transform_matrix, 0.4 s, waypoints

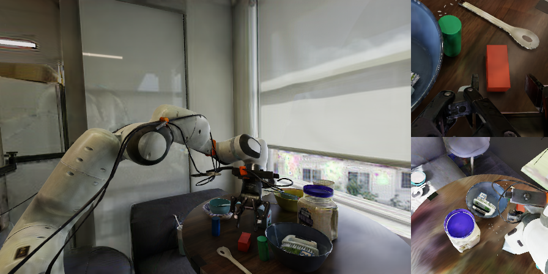R 563 -23 49, -50 -41 -76, -64 77 1, 57. Camera 156 -548 397, 44 90 -6, 90 -44 -2
matrix: -0.587 -0.637 -0.500 0.563 -0.490 0.771 -0.406 -0.023 0.644 0.006 -0.765 0.049; gripper: 0.057

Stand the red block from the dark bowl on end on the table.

matrix: -0.591 -0.633 -0.500 0.544 -0.486 0.774 -0.406 -0.039 0.644 0.003 -0.765 0.022
